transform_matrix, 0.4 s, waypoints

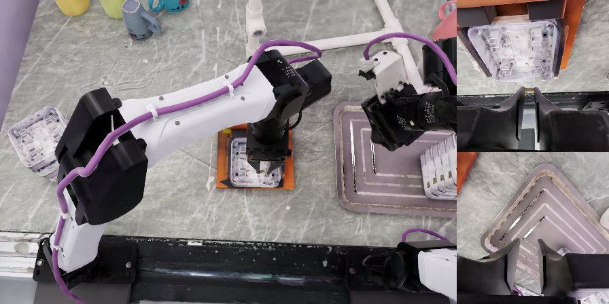R 255 -267 116, 38 23 -90, 63 -78 7, 30. L 194 -44 77, -3 -2 -100, -6 -100 2, 16. Camera -2 7 706, 34 3 -94, 3 -100 -2
right matrix: 0.682 0.627 0.376 0.255 0.588 -0.776 0.228 -0.267 0.435 0.066 -0.898 0.116; gripper: 0.030
left matrix: 0.998 -0.058 -0.028 0.194 -0.059 -0.998 -0.016 -0.044 -0.027 0.018 -0.999 0.077; gripper: 0.016

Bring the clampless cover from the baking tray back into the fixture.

right matrix: 0.699 0.637 0.325 0.249 0.591 -0.771 0.239 -0.265 0.402 0.025 -0.915 0.102
left matrix: 0.999 0.009 -0.041 0.190 0.009 -1.000 0.000 -0.054 -0.041 0.000 -0.999 0.054; gripper: 0.009
